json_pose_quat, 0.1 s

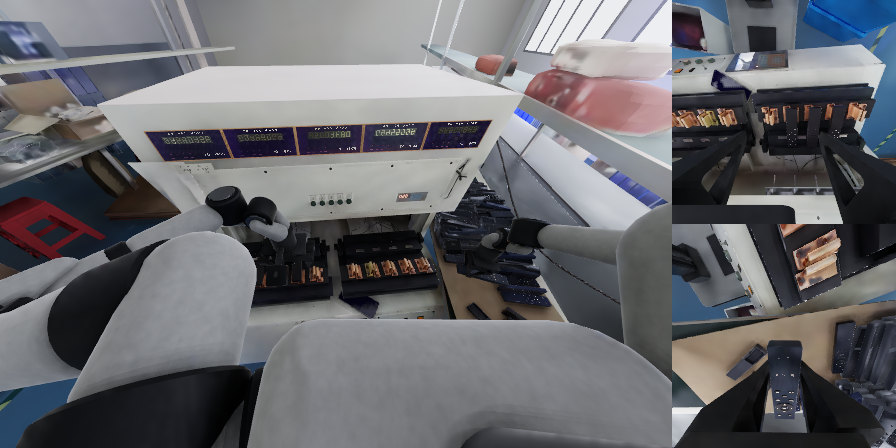R 398 -385 154, -2 2 -100, 95 -30 -3, 34. L 349 183 264, -1 -3 -100, -2 100 -3, 89. Base. Camera 65 60 715, 70 0 -72, 1 -100 0
{"right": {"position": [0.398, -0.385, 0.154], "rotation": [0.015, -0.805, -0.593, 0.002], "gripper": 0.034}, "left": {"position": [0.349, 0.183, 0.264], "rotation": [0.007, 0.009, -1.000, 0.017], "gripper": 0.089}, "base": [0.000, 0.000, 0.000]}

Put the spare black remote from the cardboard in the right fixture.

{"right": {"position": [0.402, -0.374, 0.163], "rotation": [0.006, -0.730, -0.683, 0.000], "gripper": 0.023}}
